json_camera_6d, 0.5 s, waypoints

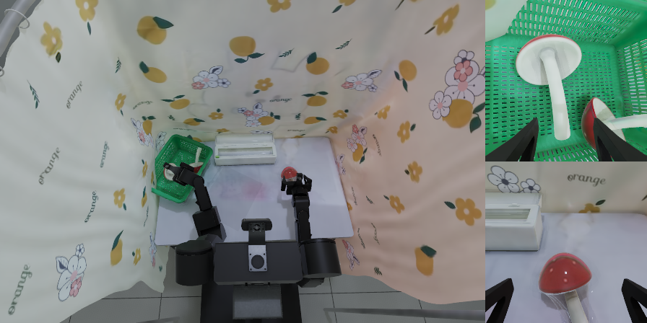R 261 80 1339, -3 -64 77, 100 -3 1, 99. L -317 57 1364, -37 -6 93, 45 -89 12, 51. Camera 1345, 0 -48 -88
{"right": {"position": [0.261, 0.080, 1.339], "rotation": [-0.021, -0.770, -0.637, 0.999, -0.033, 0.008], "gripper": 0.099}, "left": {"position": [-0.317, 0.057, 1.364], "rotation": [-0.812, -0.461, -0.358, 0.449, -0.885, 0.121], "gripper": 0.051}}

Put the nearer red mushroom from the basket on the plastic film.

{"right": {"position": [0.261, 0.080, 1.339], "rotation": [-0.021, -0.770, -0.637, 0.999, -0.033, 0.008], "gripper": 0.099}, "left": {"position": [-0.338, 0.066, 1.432], "rotation": [-0.868, -0.346, -0.356, 0.340, -0.937, 0.083], "gripper": 0.051}}
